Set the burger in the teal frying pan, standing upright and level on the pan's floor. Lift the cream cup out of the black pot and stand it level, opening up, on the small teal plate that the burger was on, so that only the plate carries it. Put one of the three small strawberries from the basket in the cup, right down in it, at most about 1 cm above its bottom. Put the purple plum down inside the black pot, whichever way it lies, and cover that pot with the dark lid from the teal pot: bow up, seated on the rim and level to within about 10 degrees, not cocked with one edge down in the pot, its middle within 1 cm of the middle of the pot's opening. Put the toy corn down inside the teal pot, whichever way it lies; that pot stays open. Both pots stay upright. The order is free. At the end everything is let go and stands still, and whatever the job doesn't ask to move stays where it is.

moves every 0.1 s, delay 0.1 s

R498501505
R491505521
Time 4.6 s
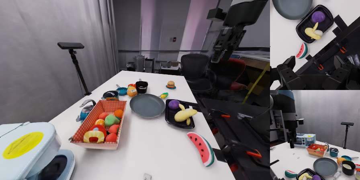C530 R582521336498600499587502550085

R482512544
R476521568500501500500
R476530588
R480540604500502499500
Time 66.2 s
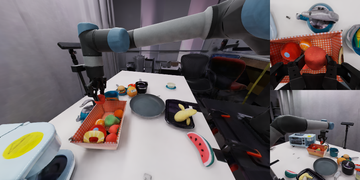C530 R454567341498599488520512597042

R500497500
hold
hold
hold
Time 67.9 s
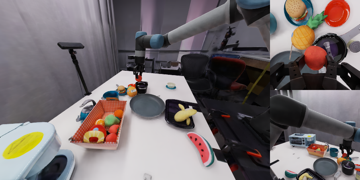C530 R515569421496600495562506578042

R605506550502517498490
R614509540501518498490
R601508533501516499490
R587507519501514499490
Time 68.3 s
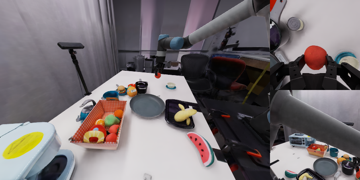C530 R558572441498600498579503561042

R582507512501513499490
R594509510501515498490
R557505504501509499490
R525503501500504499490
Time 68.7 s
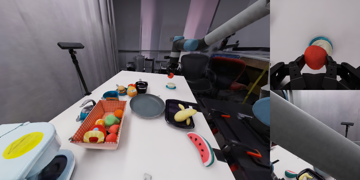C530 R587574445499600500588501547042

R507501500
hold
hold
hold
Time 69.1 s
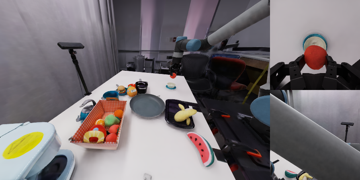C530 R591574445500600500589500545042

hold
R500515501
R500544502
R500570500
R501566497
R501537497
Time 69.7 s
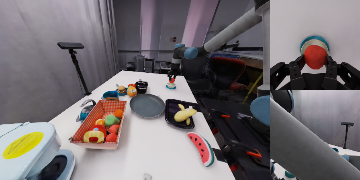C530 R591590446500600500589500545042

R501512498
R500502499
hold
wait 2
R500501500500500500533
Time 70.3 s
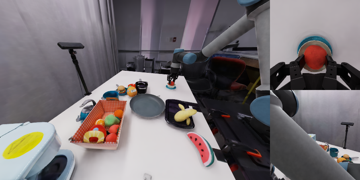C530 R591596445500600500589500545042

R500501500500500500533
R500500500500500500533
R500500500500500500525
R500500500500500500513
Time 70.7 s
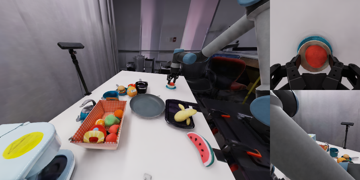C530 R591596445500600500589500545068

hold
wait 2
R500485502
R500450503
R500418502
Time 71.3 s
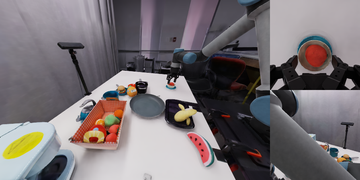C530 R591593445500600499589500545075

R500421499
R500456499
R500486500
R500497501
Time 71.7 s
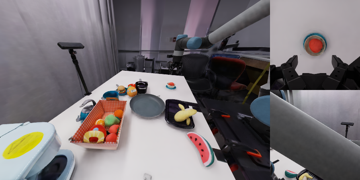C530 R591571445500600499589500545075

R500498501
hold
hold
hold
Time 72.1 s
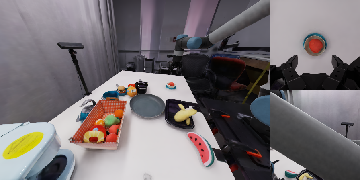C530 R591571445500600499589500545075

hold
hold
hold
hold
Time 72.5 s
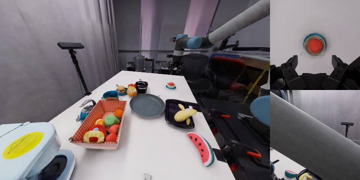C530 R591571445500600500589500545075

hold
hold
hold
hold
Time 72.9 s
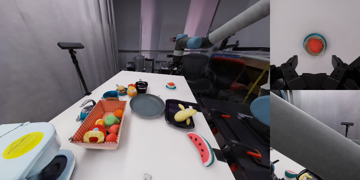C530 R591571445500600500589500545075

hold
hold
hold
hold
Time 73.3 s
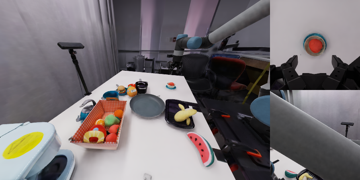C530 R591571445500600500589500545075

done
